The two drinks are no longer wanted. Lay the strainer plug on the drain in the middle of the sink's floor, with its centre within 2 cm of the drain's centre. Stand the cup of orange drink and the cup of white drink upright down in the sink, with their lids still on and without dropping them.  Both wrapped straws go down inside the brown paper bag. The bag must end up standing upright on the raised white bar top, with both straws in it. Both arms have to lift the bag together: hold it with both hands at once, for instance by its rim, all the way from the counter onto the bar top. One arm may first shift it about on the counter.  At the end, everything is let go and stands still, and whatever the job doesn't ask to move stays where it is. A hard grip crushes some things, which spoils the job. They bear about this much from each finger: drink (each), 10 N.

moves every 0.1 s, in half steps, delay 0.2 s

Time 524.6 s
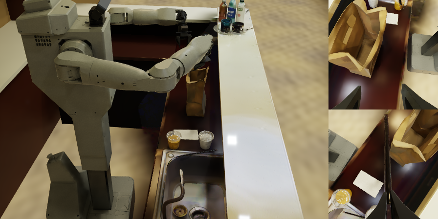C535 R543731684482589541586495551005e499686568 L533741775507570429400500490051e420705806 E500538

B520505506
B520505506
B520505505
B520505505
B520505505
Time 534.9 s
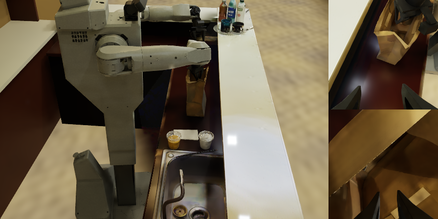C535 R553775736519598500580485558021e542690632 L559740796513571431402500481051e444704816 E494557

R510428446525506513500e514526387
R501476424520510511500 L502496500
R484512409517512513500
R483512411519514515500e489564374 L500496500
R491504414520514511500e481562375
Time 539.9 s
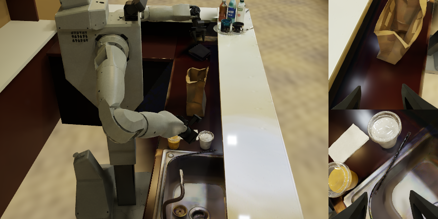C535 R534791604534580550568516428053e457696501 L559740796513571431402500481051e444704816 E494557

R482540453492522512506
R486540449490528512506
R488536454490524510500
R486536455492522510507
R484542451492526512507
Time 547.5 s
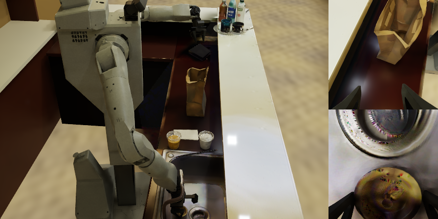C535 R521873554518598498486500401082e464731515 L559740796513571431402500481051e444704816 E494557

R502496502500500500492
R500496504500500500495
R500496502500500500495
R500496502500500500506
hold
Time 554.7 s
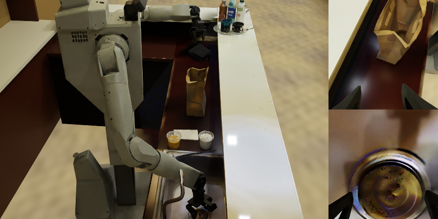C535 R547873551512599488426500433088e464748527 L559740796513571431402500481051e444704816 E494557

hold
R500464504500498498500
R500432508500496496500
R503420532499484486500
R510422546497476478500e471464467
R506434564499470476500e473474477
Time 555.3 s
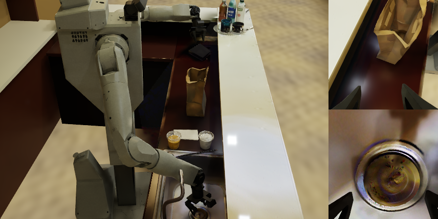C535 R547866553514598488428502430089e463745524 L559740796513571431402500481051e444704816 E494557

R495448578501470476500
R489454574499470476500
R491450568499470476500
R486448561499470476500
R482446553499470474500
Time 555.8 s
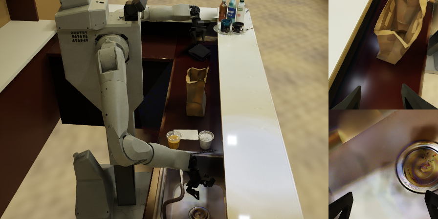C535 R549850571540591494452515414089e458738518 L559740796513571431402500481051e444704816 E494557

R470448547499470476500
R456454546499470476500
R445458540499470476500
R439460536499472478500
R457476520500482488500
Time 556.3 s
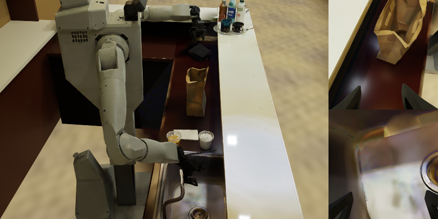C535 R543838584561579507481523404089e453731513 L559740796513571431402500481051e444704816 E494557

R457476516499484486500
R449470518497478480500
R453472520499480484500
R445476516499480486500
R441472518499478482500
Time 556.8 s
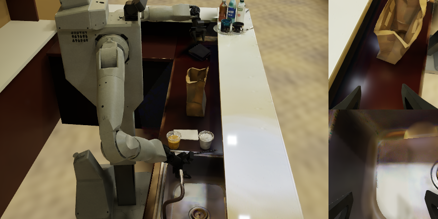C535 R531831590569570518502523403089e449724509 L559740796513571431402500481051e444704816 E494557

R451476518499482486500
R447476518499482486500
R447470526499476480500
R455476522499482486500
R453476524499482486500
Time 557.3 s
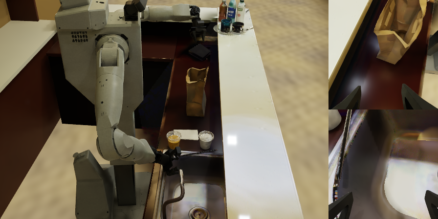C535 R520827594575560528520520404089e445720507 L559740796513571431402500481051e444704816 E494557

R447472532499476480500
R457478526499482486500
R457484528500482488500
R457474540499476480500
R471478531499482484500
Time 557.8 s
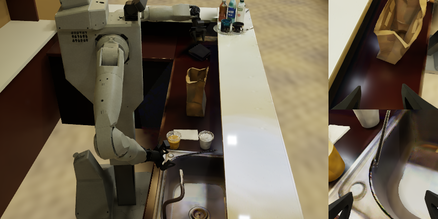C535 R509822601576550542540515410089e443717506 L559740796513571431402500481051e444704816 E494557

R479486539499484486496
R482488547499482484500
R482488553501482486500
R486494543502486490500
R491496532500488492500
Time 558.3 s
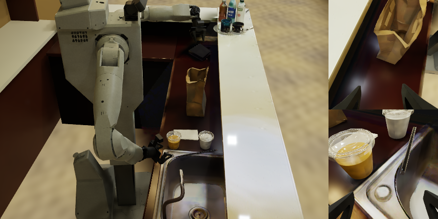C535 R503816613574537556558507419085e441720507 L559740796513571431402500481051e444704816 E494557

R495498526500490492500
R497496524500492494500
R497498520500494496500
R497496518500494496500
R497498516498494496500
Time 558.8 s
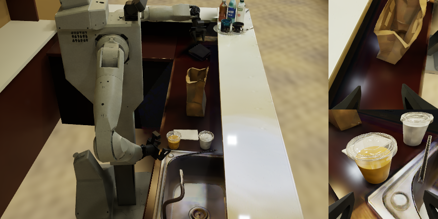C535 R501816618572533561563503423085e441723508 L559740796513571431402500481051e444704816 E494557

R499498516498494496500
R499496514500494496500
R500496510
R500498504
hold
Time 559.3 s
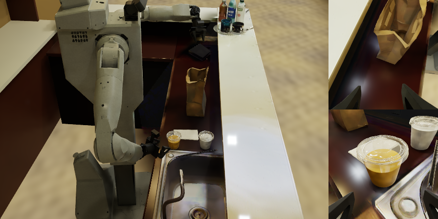C535 R501815622570531564567501426085e441726509 L559740796513571431402500481051e444704816 E494557

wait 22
R515504517
R527512535
R538514545500502498495
R538512545502502498495
R535512537
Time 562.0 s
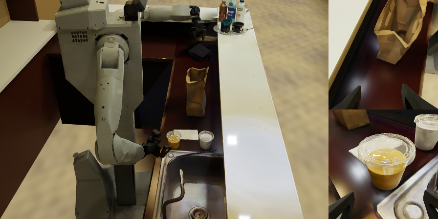C535 R503818627570531565568500427083e442730512 L559740796514571431402500481051e444704816 E494557

R533510527
R527506519
R521504515500502502495
R517504513500502502495
R514502511
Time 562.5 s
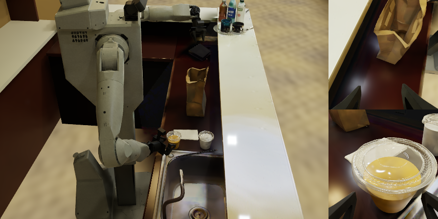C535 R509821633570530564568500426079e444738516 L559740796514571431402500481051e444704816 E494557

R514502509
R514502507498500500495
R514502509500500500495
R512502510500500500495
R508500508
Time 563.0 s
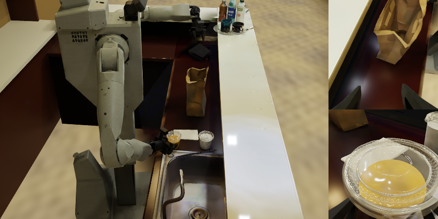C535 R512822636570531564567500426072e445741518 L559740796513571431402500481051e444704816 E494557

R504498504500500502495
R502498502500500500495
R500496500500500500495
R500498500
hold
